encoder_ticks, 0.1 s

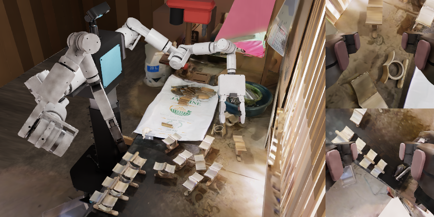R joints -149 -39 24 105 -70 120 22, 347 -435 359, 29 1 -96, 57 -80 17, 101. L joints -148 -84 115 -56 -56 84 46, 749 183 130, 21 -60 -77, -94 -35 2, 102. Camera 826 -1243 1161, -28 78 -56, 94 34 0
354,1609,2318,3244,1252,3412,2298,101,368,1093,3351,1415,1410,2998,2577,102

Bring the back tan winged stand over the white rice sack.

354,1609,2318,3244,1252,3412,2298,101,343,1066,3347,1511,1400,2952,2642,102
